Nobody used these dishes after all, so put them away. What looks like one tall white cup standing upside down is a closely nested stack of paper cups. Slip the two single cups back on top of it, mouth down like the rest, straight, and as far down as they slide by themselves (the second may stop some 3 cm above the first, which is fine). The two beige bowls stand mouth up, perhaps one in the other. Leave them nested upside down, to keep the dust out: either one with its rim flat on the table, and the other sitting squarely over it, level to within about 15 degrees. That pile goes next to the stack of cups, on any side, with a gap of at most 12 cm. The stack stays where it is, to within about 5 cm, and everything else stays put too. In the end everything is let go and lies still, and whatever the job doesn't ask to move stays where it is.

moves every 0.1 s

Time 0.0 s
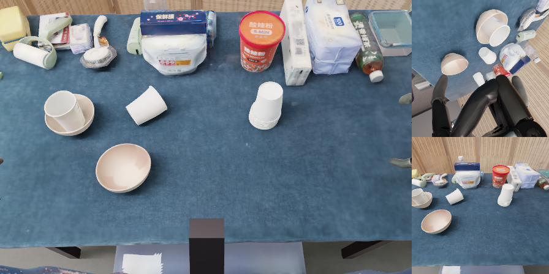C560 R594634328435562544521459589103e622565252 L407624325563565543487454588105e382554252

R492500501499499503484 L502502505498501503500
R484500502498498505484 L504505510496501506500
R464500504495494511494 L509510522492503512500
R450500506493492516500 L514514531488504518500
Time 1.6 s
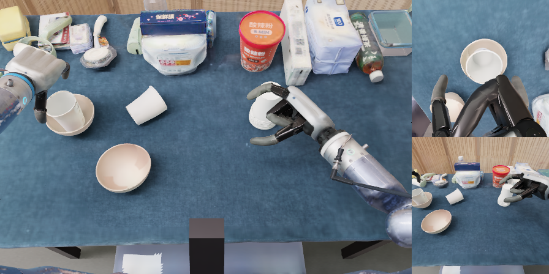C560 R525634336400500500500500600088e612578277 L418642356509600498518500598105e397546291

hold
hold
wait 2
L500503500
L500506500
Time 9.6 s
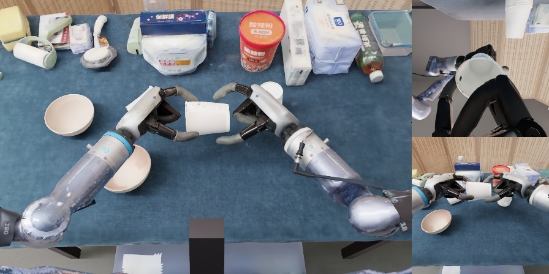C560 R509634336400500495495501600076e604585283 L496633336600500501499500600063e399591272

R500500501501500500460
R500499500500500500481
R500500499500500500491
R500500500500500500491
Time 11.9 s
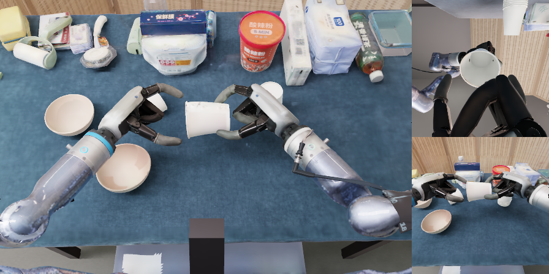C560 R509634336400501495495500600057e604583284 L486634336600501502498501600093e395586269

R505496509501498493490 L464518511495490514500
R511489521503498484490 L465517516493485515500
R515484529505497477490 L463519520492483517500
R517478536505496475490 L463519521492482518500
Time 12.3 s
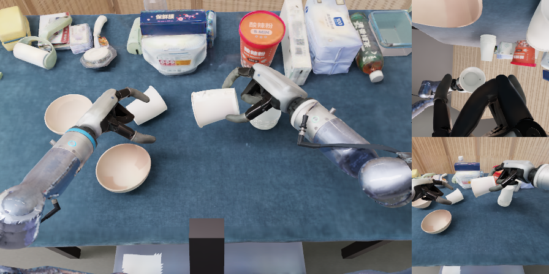C560 R513631343403523492491497600057e605573291 L471642341595524518479508597093e394583271

R518479538505495472490 L464518522492482518500
R519480535506495471490 L465518522493483517500
R518482530506496471490 L465518522493483518500
R519489522505496471490 L469517519494485516500
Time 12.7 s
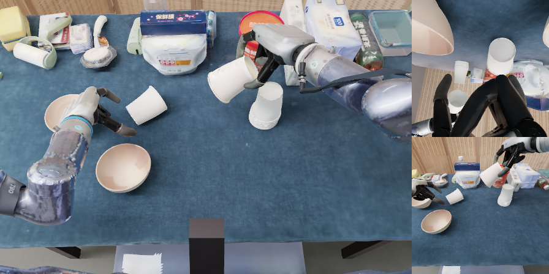C560 R522624358426566490481494598057e595544302 L454652350576554536451510587093e402586283

R519492516505496471490 L476512517496488512500
R519497509505496471490 L483509512497492508500
R519499505506496471490 L489505508498495505500
R520502500505496471490 L495502503500497503500
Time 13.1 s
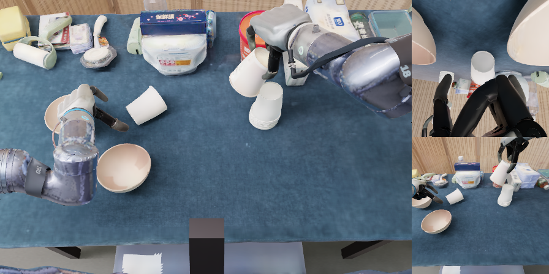C560 R530623362462592493472496596057e581531305 L448656354566563541442508581093e408588288

R520504498505496471490 L498500501
R516505496504497475490
R513505496504497480490
R509503498503498487490
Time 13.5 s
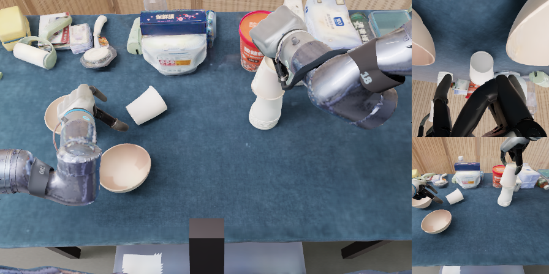C560 R537625361494600498467500594057e569528308 L448656354565563542441508580093e409589288

R506502499502499491490
R503500500501500496490
hold
hold
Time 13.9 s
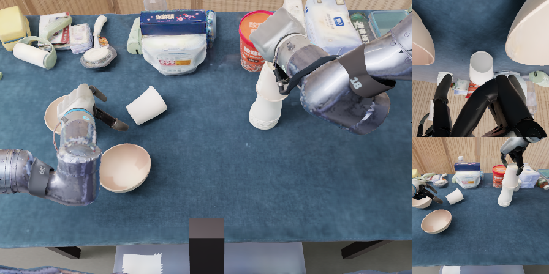C560 R538625360500600499466501594057e566529309 L448656354565563542441507580093e409589288

hold
R500503501500500499490
R500505502
R499507502500500498490
R499507501
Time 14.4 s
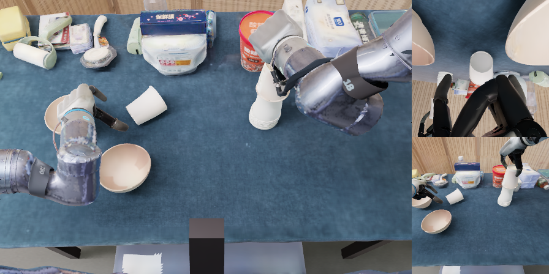C560 R538627361501600499466501594057e565530310 L448656354565563542441507580093e409589288

R499508500
R500507500
R500507500
R500507501
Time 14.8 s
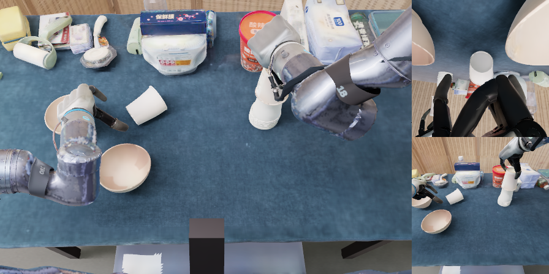C560 R537630361502600499466501594057e564533311 L448656354565563542441507580093e409589288

R500508501
R500508500
R499507500
R499503500
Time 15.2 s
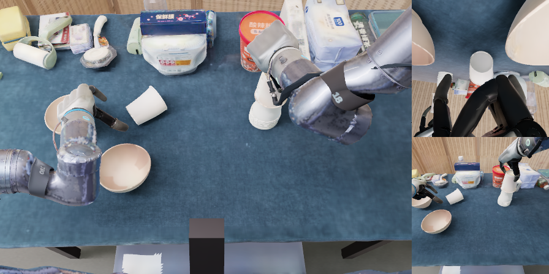C560 R537632361502600499466501594057e564535311 L448656354565563542441507580093e409589288

hold
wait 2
R500506500
R500512500
R500522499
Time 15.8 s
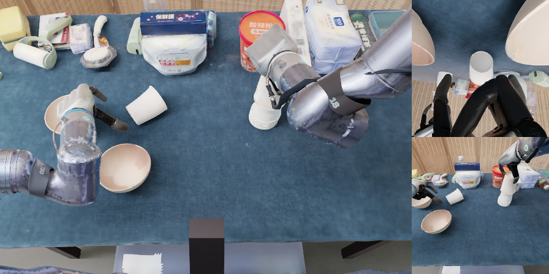C560 R537636361502600500466501594057e563539312 L448656354565563542441507580093e409589288

R499527499
R500527499
R500522500
R500516500
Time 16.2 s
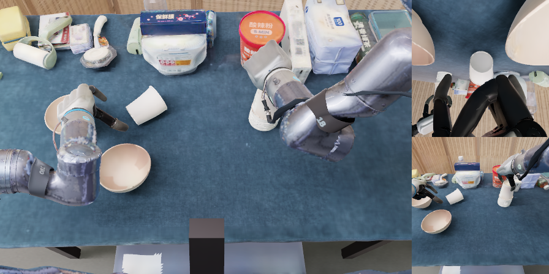C560 R537645361502600499466501594057e562548314 L448656354565563542441507580093e409589288

R500512500
R500506500
R500502500
hold
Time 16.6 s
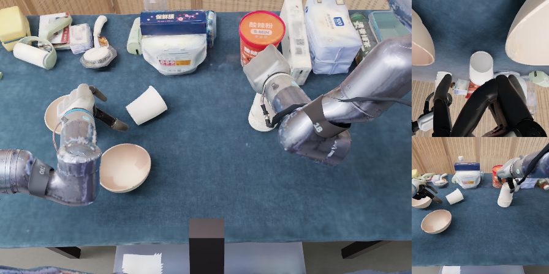C560 R537648361502600499466501594057e561550314 L448656354565563542441507580093e409589288

hold
R500501500500499500540 L501502500502500501491
R500501500500499500540 L503503500504500503491
R501500500499500500531 L505506498506500505500
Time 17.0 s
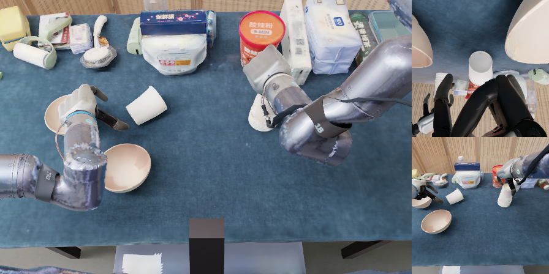C560 R537648361502600499466502594088e562550314 L449656354563563545440502580089e411591288

R500500500499500500512 L507507498509499507500
R500492501500500500506 L506507497506499506500
R499485501 L505506497504500504500
R500475501 L501502500502500502500
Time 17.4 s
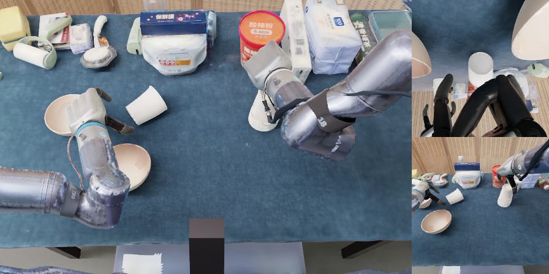C560 R537645361502600499466502594094e562548314 L451658354559563551440491580089e417596287

R501470499500500501500 L500502499
R508475495499502509500
R516483490497503516500
R527490485496505521500
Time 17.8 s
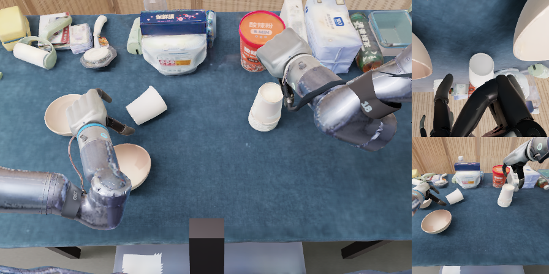C560 R541635358485599497469498595094e575538309 L451658354558563551440491580089e417597287

R531492483496506525500
R535494481495506526500
R535493481496505526500 Le502497505
R535494480496505526500 Le502496506
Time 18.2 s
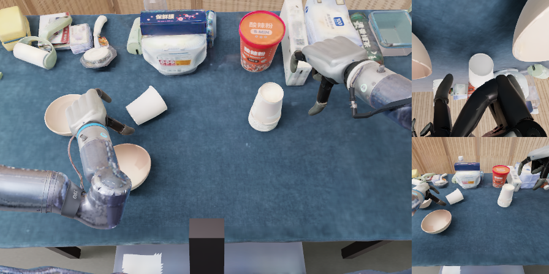C560 R553632351446584494480494598094e601536295 L451658354558563551440491579089e417596288

R536494480496505526500
R536495480496505525500
R536496480496505524500
R535496480496505523500
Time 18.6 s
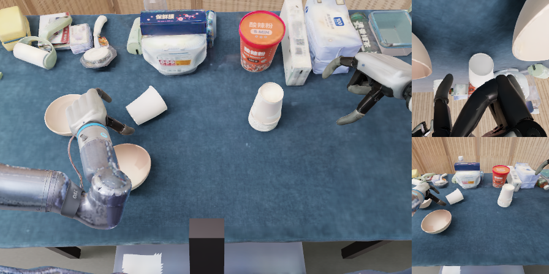C560 R567628344416554495492496600094e615539278 L451658354558563551440491580089e418596289

R535496481497505523500
R528499483497503519500
R523501485498502515500
R514499490499502511500
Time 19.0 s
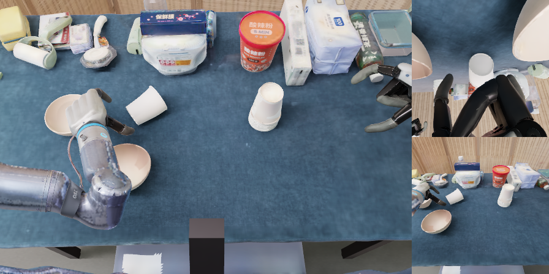C560 R577627338404528499498499600094e618545272 L451658354558563551440491580089e418596289

R510501492499502506500
R504500496499501503500
R502501498
hold
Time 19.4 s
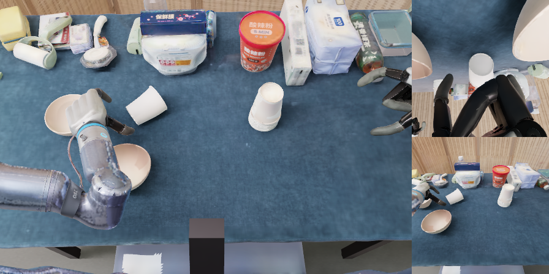C560 R579626337403524500500499600094e619547271 L451658354558563551440491580089e418596289

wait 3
L502502501
L503504503
L504505503
L504505504
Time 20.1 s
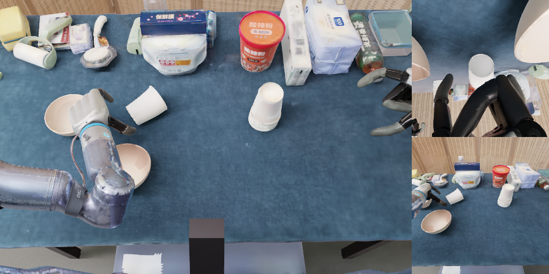C560 R579627337403524500500500600094e619547271 L452659355558563551440491580089e419596289

L504505504
L504505504
L504505504
L505505504
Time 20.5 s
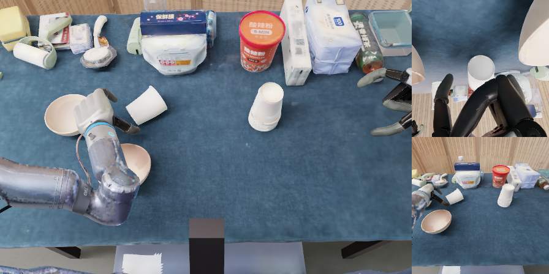C560 R579627337403524500500500600094e619547271 L453661356558563551440491580089e421597290

L505505503
L504505503e509499506
L504505504501499500500e509498507
L503504504
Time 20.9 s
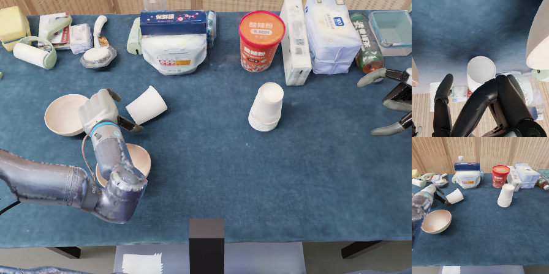C560 R579627337403524500500500600094e619547271 L455663358558563552440491579089e424597291

L504505503
L504505503
L504505504
L504505504
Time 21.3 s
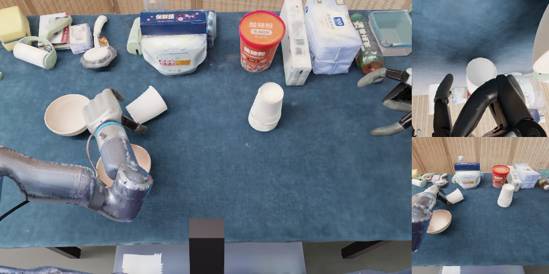C560 R579627337403524500500500600094e619547271 L456665359558563552440490579089e426598292

L504505503
L504505503e508497506
L502503502e505496506
hold
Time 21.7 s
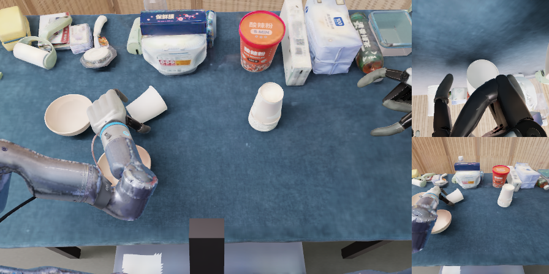C560 R579627337403524500500500600094e619547271 L458666360558563552440491579089e429597293

hold
hold
L499500501500500500460
L499500501500500500460
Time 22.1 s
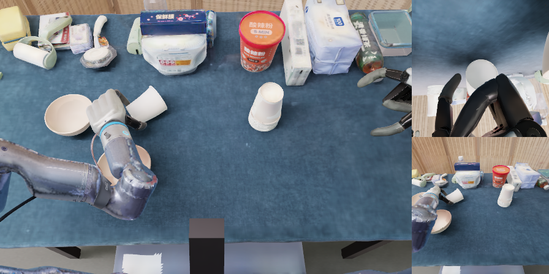C560 R579627337403524500500500600094e619547271 L458666360558563552440490579058e429597293

L500500500500500500482
L500500500500500500495
L500500500500500500495
L500500500500500500495
L500500500500500500505
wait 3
L500492500
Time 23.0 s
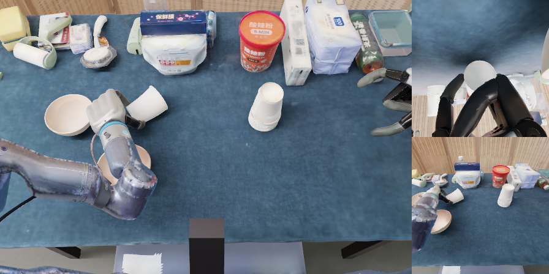C560 R579627337403524500500500600094e619547271 L458666360558563552440490579052e428597294

L500484500
L500480500
L501481500
L501489500
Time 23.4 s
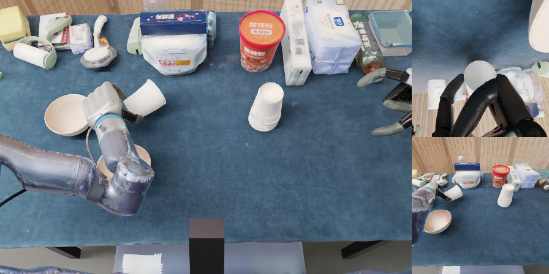C560 R579627337403524500500500600094e619547271 L457659360558563552440490579052e426594295

L501496500
hold
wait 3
L504497501502503502500
L508494501503505505500
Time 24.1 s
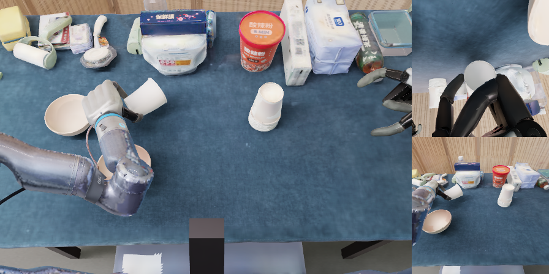C560 R579627337403524500500500600094e619547271 L458658360558563552442488580052e427594296

L518486501507511510500
L525480500510516515500
L530477500512519518500
L533475499513520519500
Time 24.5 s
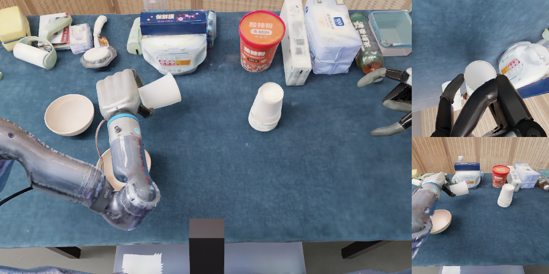C560 R579627337403524500500500600094e619547271 L467650361555568549462469587052e431593298

L534474500513521520500
L533474500513521520500
L532474501513521519500
L532474501513521519500
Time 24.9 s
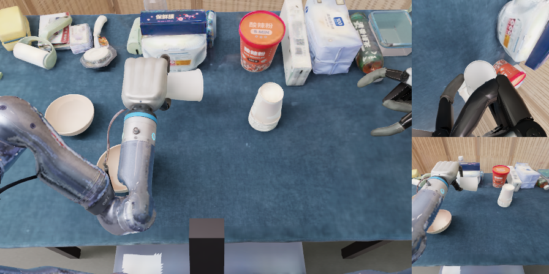C560 R579627337403524500500500600094e619547271 L482638361548575546505446584052e439588304

L533474501514521519500
L533474501514521519500
L532476500513521520500
L532478500513521520500e504477511
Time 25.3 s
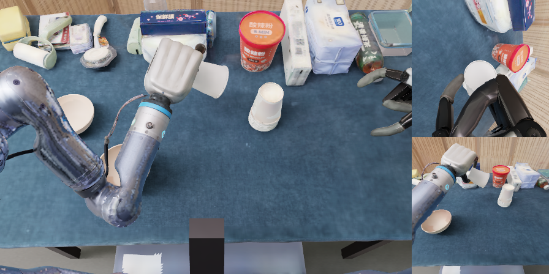C560 R579627337403524500500500600094e619547271 L495628362540578548544438565052e444579309

L533482499513521520500e504477509
L532485500513520519500
L533488499513521520500
L532490500513521520500
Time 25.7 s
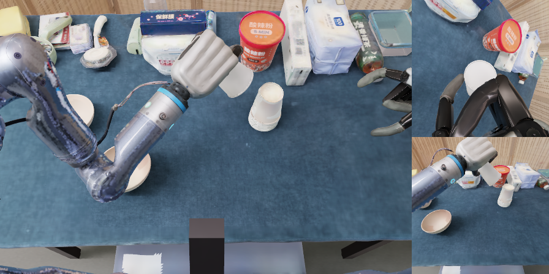C560 R579627337403524500500500600094e619547271 L509622361533580551576445536052e447569312

L531494500514521520500
L531496499514520520500
L531500499514520521500
L532502499514521521500
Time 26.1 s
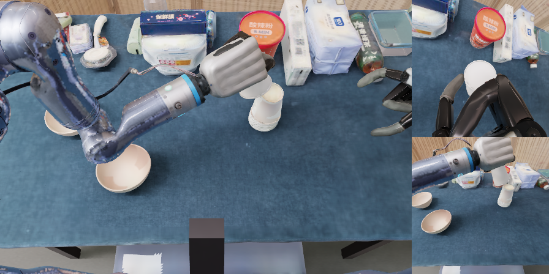C560 R579627337403524500500500600094e619547271 L520621360527578556593463507052e454560314

L531504499514520520500
L531503499514520520500
L526502499512517517500
L522501501511514514500
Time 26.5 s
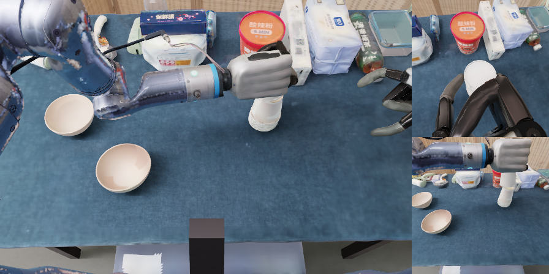C560 R579627337403524500500500600094e619547271 L533622359523575562597490476052e463553312

L515502501507510510500
L510501501505507506500
L504501500503503503500
L501501500
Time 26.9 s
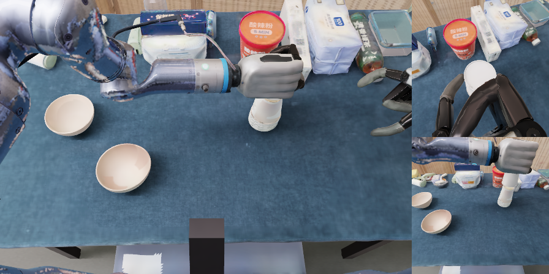C560 R579627337403524500500500600094e619547271 L537622360523572566594501466052e466551311

hold
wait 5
L500503499500500502500
L501506499501500503500
L502506498501500503500
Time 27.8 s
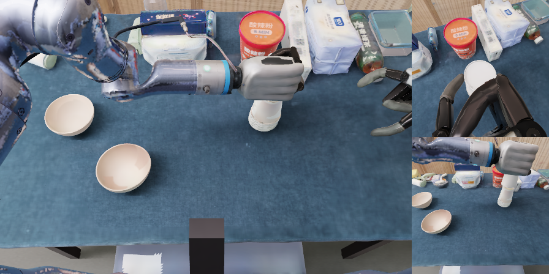C560 R579627337403524500500500600094e619547271 L537624359521572566594504466052e467551311

L501507498
L501507499
L500507500
L499507501
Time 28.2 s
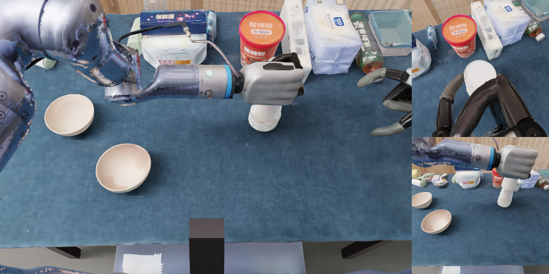C560 R579627337403524500500500600094e619547271 L538626359520572566594505466052e467552311

L499507501
L500500500
L500500500500500500500
hold
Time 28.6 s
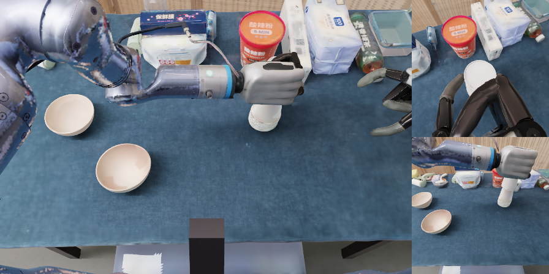C560 R579627337403524500500500600094e619547271 L538626359520572567594505466052e467553311

hold
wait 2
L500497500
L500494500
L500492500
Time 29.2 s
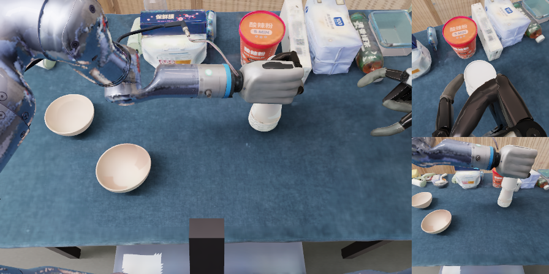C560 R579627337403524500500500600094e619547271 L538625359520572567594505466052e467552311

L501494500
L501497497501500502500
L501499493501500504500
L500500495
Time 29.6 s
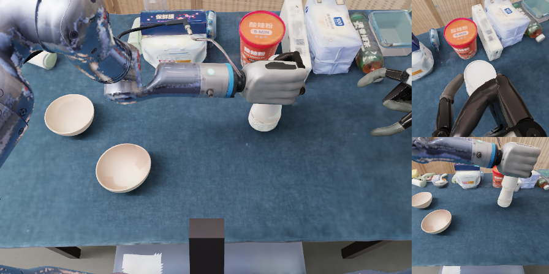C560 R579627337403524500500500600094e619547271 L538624358518571568594508466052e468549310

L500503498
L500505500
L500507500
L500507501
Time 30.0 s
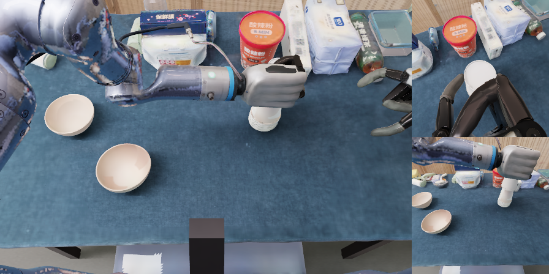C560 R579627337403524500500500600094e619547271 L538626358518571568594508466052e469550310

L500508501
L499509501
L500500500500500500500
L500500500
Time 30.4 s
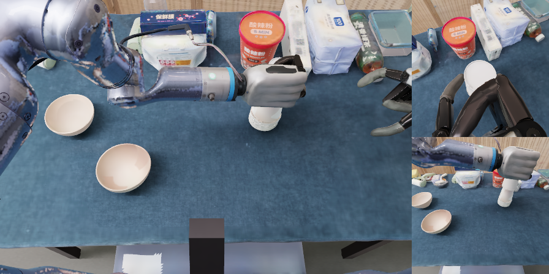C560 R579627337403524500500500600095e619547271 L539626358519571568594508466052e469552311

hold
hold
hold
hold
L501497500
